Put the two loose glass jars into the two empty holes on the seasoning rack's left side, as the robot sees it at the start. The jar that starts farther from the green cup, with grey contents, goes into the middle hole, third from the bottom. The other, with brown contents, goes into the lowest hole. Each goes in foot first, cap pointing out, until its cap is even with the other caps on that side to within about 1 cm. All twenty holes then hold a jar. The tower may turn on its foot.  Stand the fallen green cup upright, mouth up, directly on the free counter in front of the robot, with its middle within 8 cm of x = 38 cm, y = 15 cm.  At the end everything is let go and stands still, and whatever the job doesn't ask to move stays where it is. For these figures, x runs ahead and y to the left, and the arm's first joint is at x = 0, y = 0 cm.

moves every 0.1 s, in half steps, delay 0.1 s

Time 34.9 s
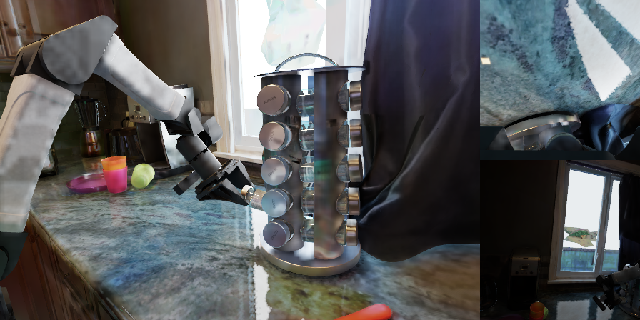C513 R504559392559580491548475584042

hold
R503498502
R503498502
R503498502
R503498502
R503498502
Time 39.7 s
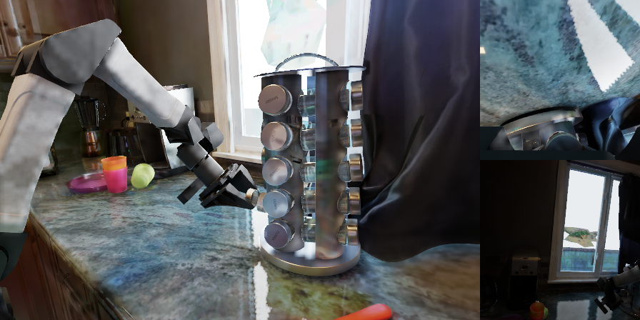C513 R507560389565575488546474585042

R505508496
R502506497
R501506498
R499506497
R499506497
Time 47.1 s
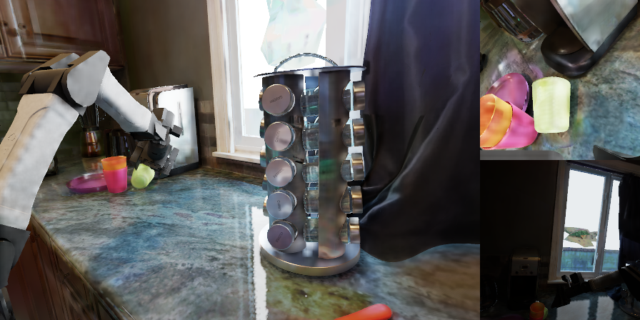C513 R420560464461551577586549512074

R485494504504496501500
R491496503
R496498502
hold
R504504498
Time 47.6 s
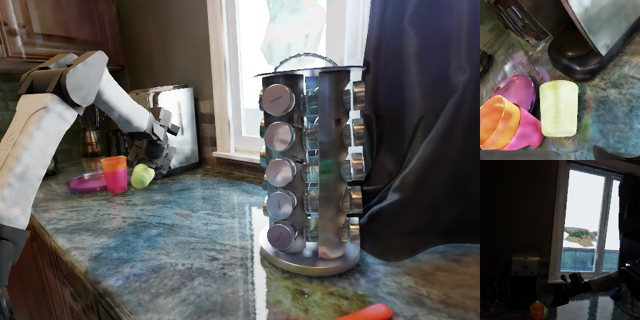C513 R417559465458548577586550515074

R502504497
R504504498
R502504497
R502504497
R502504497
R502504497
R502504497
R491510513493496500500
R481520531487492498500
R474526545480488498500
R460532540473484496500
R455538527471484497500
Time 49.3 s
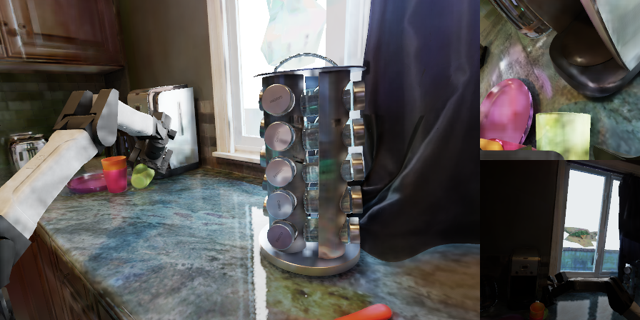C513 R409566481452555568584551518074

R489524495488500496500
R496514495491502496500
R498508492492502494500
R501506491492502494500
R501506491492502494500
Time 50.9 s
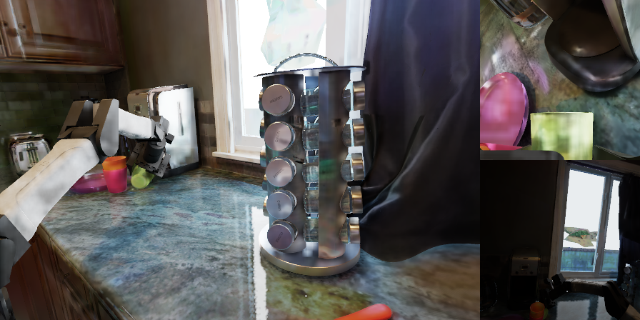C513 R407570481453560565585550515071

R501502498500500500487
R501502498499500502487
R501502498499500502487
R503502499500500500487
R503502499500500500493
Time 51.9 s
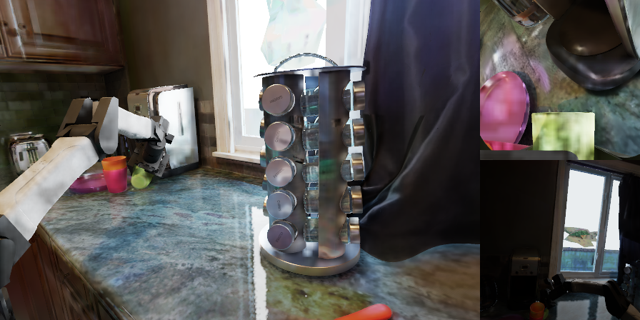C513 R407570480453560564585550516065

R590408436505500493490
R602394430509498487490
R603394418518490474490
R598398412528484463490
R586416397531478456490
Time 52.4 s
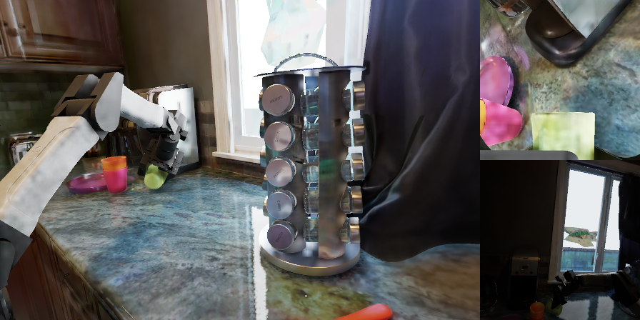C513 R426565464458567562589545512065

R586430394533476450490
R587440400535476446490
R589448403537478443490
R577454420535480446490
R566458436534482451490
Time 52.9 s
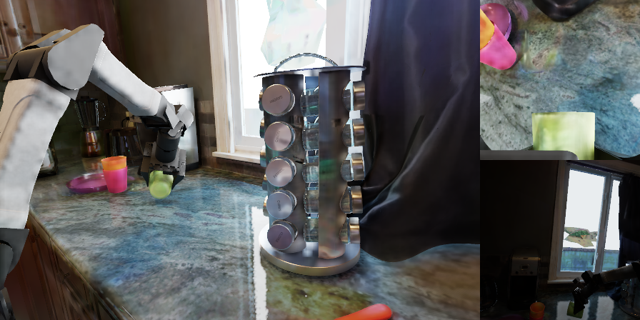C513 R438564435465573558594524525065

R550474474533484460490
R538492497529488469490
R531500522526492477490
R527500531525496481490
R527492535525500485490
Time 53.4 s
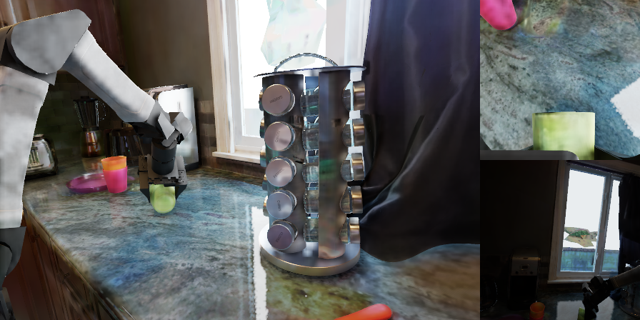C513 R443569425471574561593507535065

R522496528518500488490
R520496521513502492490
R516494516509502494490
R517494514508502496514
R515494513508502496509
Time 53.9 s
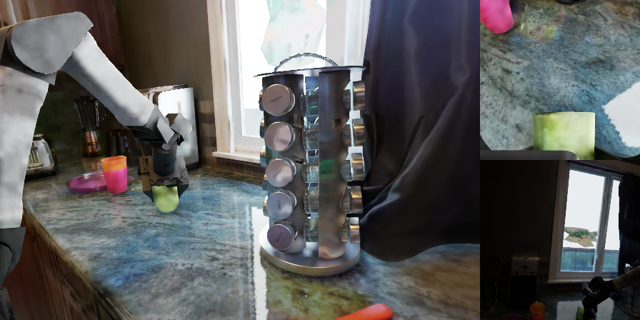C513 R444569426473571564593503536066

R515494513508502496507
R515492513508502496500
R514492512508502496500
R510494510505502496500
R507496505
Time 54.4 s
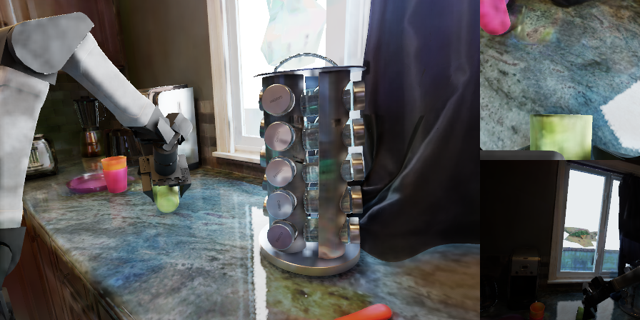C513 R445569428474570566594501535073

hold
R502480494
R505464486
R508444479496500499500
R507424473491500499500
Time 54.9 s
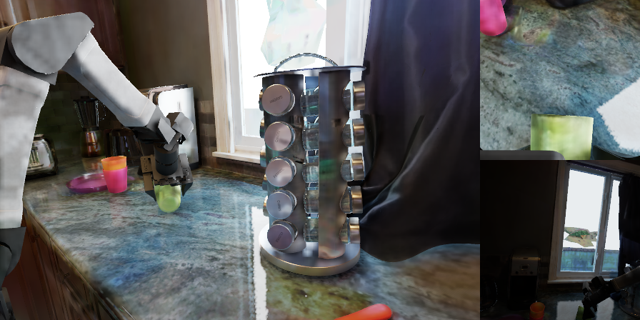C513 R447569427475570566594500535073

R503416475480498494500
R503412482473498486500
R500422478459498481500
R492442465446500480500
R482466456441498483500
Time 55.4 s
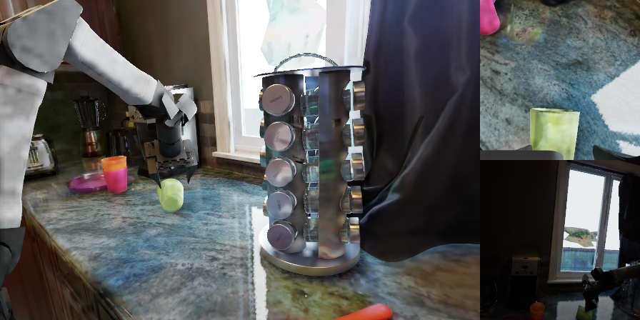C513 R452557427482579559594496533073

R480492445436500487500
R481508436441500493500
R486504439452502496500
R485496451467500499500
R485488465478498500500
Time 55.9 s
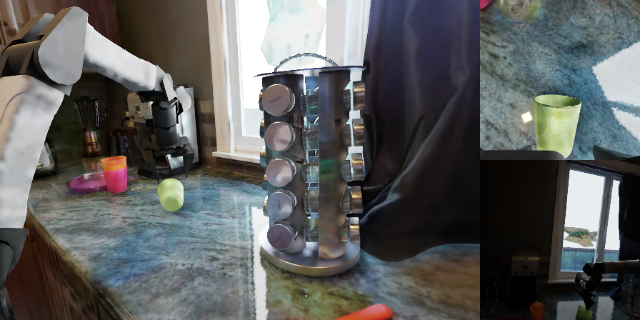C513 R451555424489592537594497534073

R483486479487498501500
R483486486492498502500
R482486490493496503500
R483488493494498501500
R489492495
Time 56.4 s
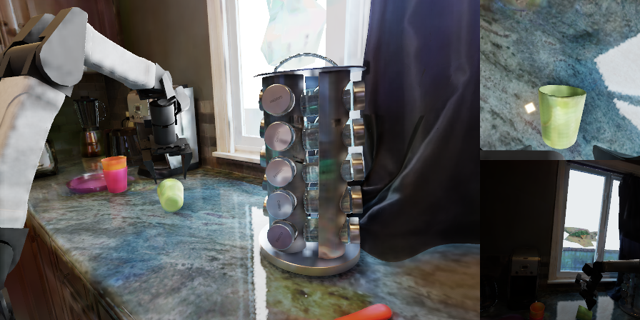C513 R450554422490594532594499535073

R495498494
R499500494
hold
hold
R503498502
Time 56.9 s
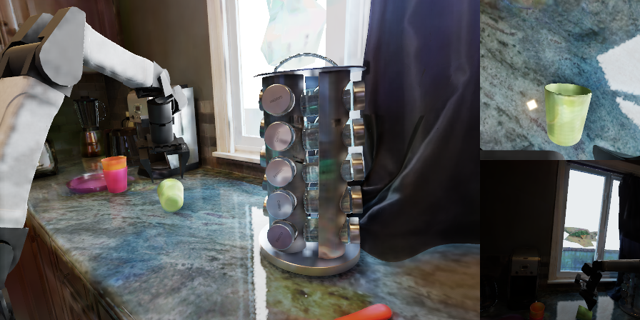C513 R449554420489595529594500535073

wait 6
R500510507492502497500
R502520511483506496500
R501538516470510491500
R494554508456514489500
R489562495458512490500
R488562482461512493500
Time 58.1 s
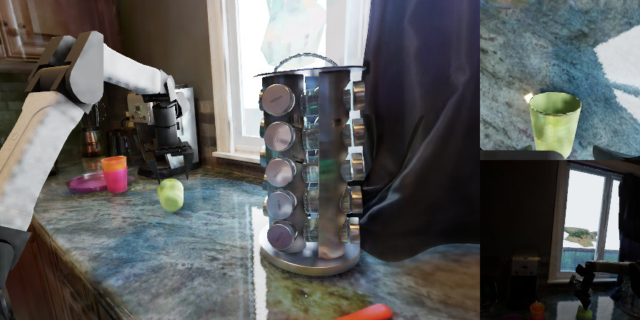C513 R451559427495598521595498531073

R491552472472508495500
R498544479482506497500
R497536486491504499500
R495538489493502500500
R494536491493502500500
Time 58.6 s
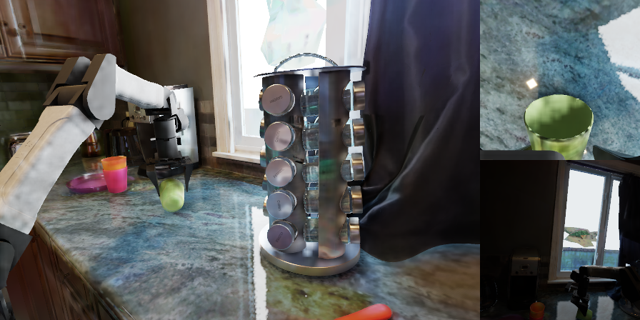C513 R450566425499600508596499528073

R495534494
R495528497
R494526498
R494524498
R494524498
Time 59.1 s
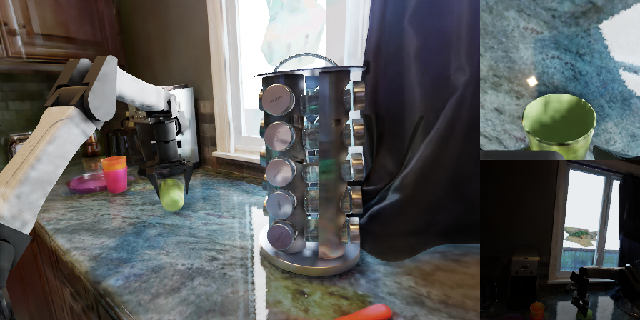C513 R450568425499600507596499527073

R494522498
R496516499
R499508502
R502500504
R502498504
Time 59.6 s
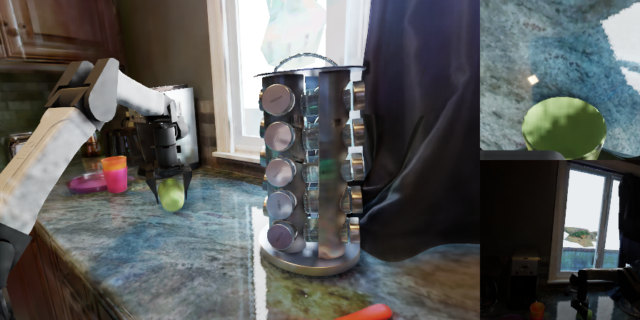C513 R449571424499600505596500527073

hold
hold
R500498500502500501493
R500498500502500501493
R500498500502500501487
R500498500500500500487
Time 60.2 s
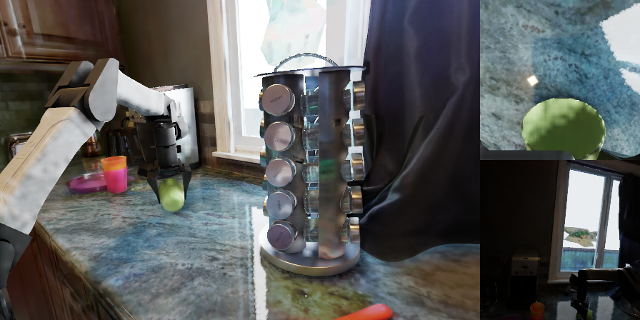C513 R449571425499600506596500527067

R500498500500500500487
R500498500500500500487
R500498500500500500493
R500498500500500500493
R500478500502500501493
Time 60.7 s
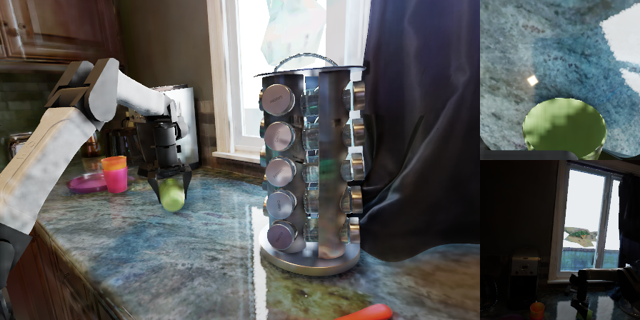C513 R449571425499600506596500527065

R500458500
R504452508509504504490
R510446514518508505490
R514460522532514510490
R522466535549520514490
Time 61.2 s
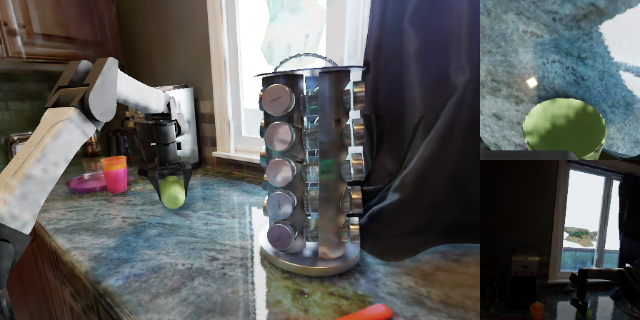C513 R449570426498600509597499526065

R532464542563524517490
R538458558576524516490
R537458559580520514490
R534458563581516513490
R528456554582512511490
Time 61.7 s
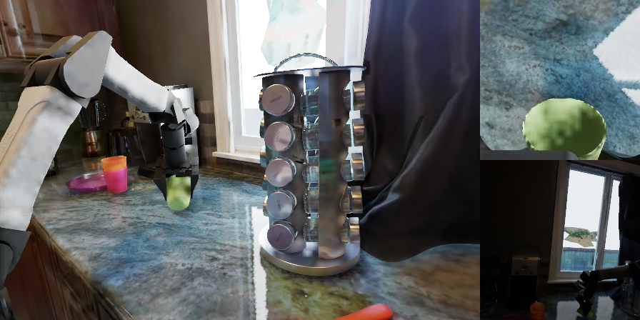C513 R454569426492591540599504510065

R526454547581510510490
R519452528578506508490
R516448516574504505490
R507444500571500503490
R504440488568500501490
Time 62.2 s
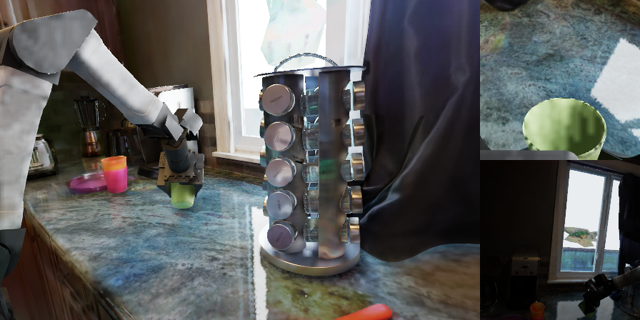C513 R457568426491570571600507505065

R494434474566496497490
R487428466564494496490
R483430469563492493490
R484430477563490490490
R492440494558492489490
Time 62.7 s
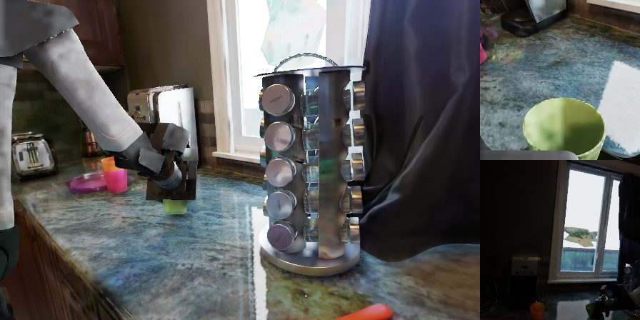C513 R453567415491546588599509505065

R497448505554492489490
R504462515550494488490
R506484516543494491490
R505496511535496492490
R505492511530496492490
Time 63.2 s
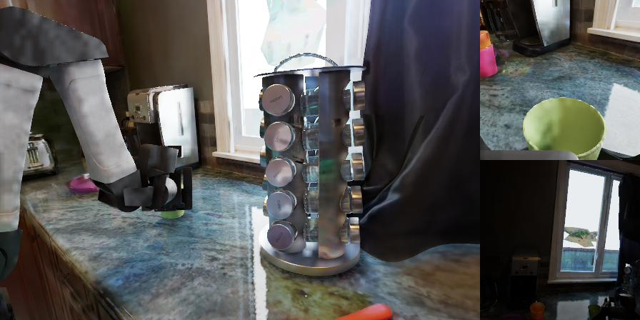C513 R452567415491521597600504508065

R502496504519496494490
R502502501511496498490
hold
R501502496
R501502496
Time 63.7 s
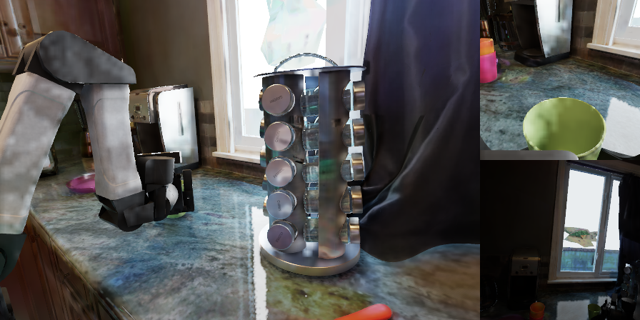C513 R453567416491513599600500509065

R499502494
R499502494
R499502494
R499502497
hold
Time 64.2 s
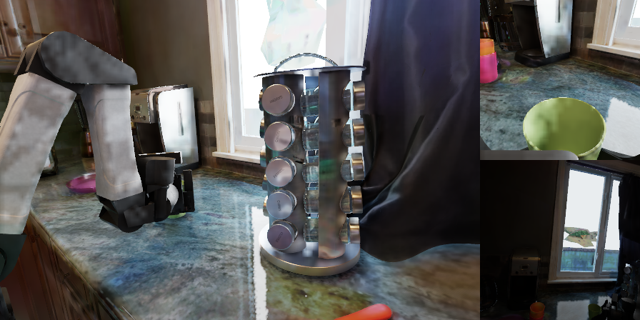C513 R453567416490513599600500510065

hold
hold
R498502499500500500514
R498502499500500500509
R498502499500500500507
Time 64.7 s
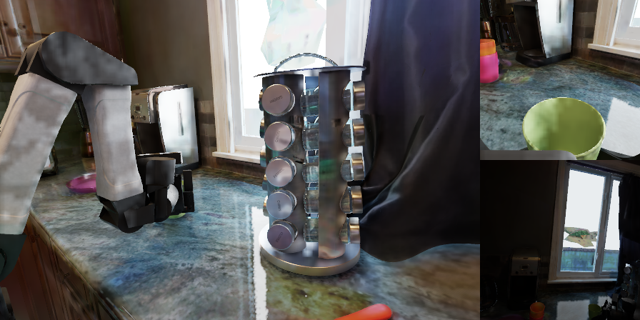C513 R453568415490513599599501510074

hold
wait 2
R502496501
R502496501
R504498483
R505498465
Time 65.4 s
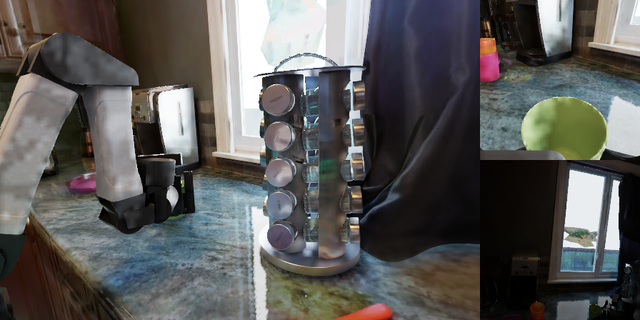C513 R453568415490513599599501510073

R507498444497500501500
R508490435496500499500
R508472440493500495500
R507462441490500493500
R501456452485504494500
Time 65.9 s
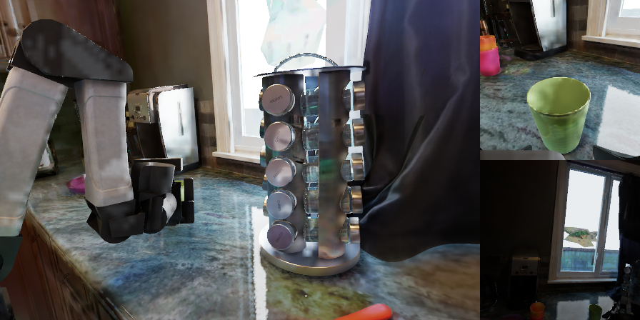C513 R455567403493516598600504506073

R497460459480508501500
R492468463475514505500
R496476461473520508500
R499496463472520509500
R498510467472518512500
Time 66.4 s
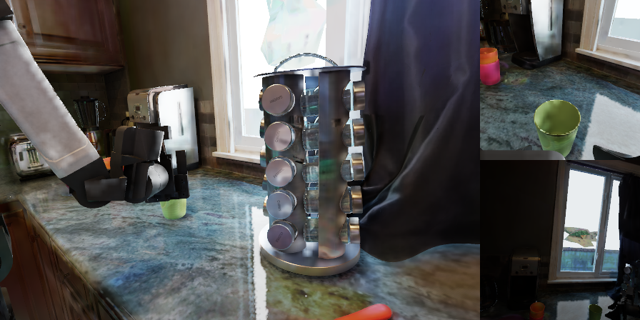C513 R455551397500519598600498501073

R500524476475514512500
R503522485482510509500
R506512492489506502500
R508502496492504497500
R508498498495504497500
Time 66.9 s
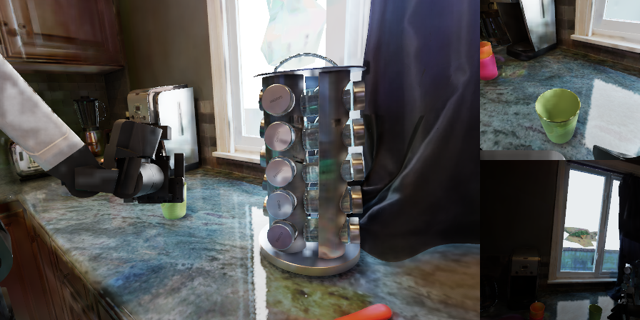C513 R454554394502527596600504496073

R507498500495504497500
R509494501496504495500
R508490503
R507490505
R502494504
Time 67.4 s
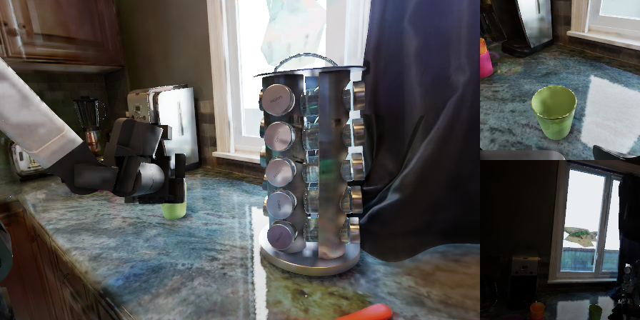C513 R456555393505530595600503494073

hold
hold
hold
hold
hold
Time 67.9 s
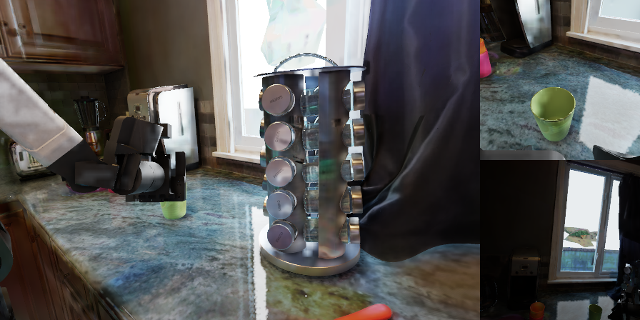C513 R456554394505530595600502494073

hold
hold
hold
hold
hold
